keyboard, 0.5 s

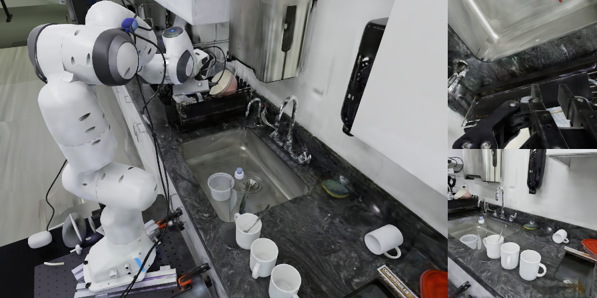R -93 566 1087, 20 89 40, -98 19 6, 21. Camera 949, 1 61 79, 100 -1 0

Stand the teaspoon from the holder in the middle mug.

> a103 r7 w37 i1 q16
